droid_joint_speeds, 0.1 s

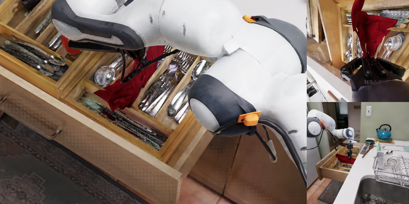R joints 15 53 -4 -64 -10 93 70, 646 83 -98, -36 -30 -88, 74 48 -47, 10. Camera -60 448 1027, 45 -25 -86, -49 -87 0

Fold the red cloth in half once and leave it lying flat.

[-0.05, -0.03, 0.00, 0.09, 0.12, -0.15, 0.20, 1.00]
